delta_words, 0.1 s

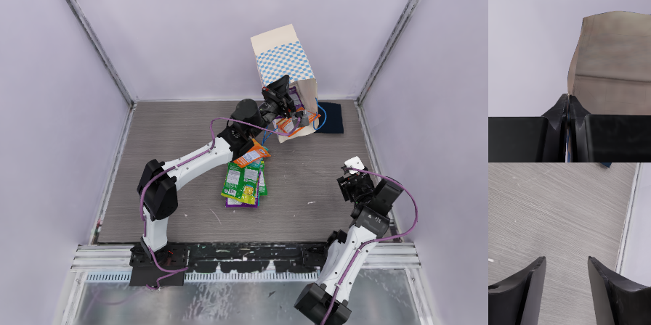R 348 791 380, -10 45 89, 88 -37 29, 44. L 117 534 588, 71 -27 65, 32 95 4, 3. Camera 972, -2 87 50, 100 2 0

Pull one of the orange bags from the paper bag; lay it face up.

R right 7 down 5 near 2 tipaway 1 ccw 11 tipright 24 open 1 L right 13 down 35 away 28 tipnear 8 tipleft 11 close 3
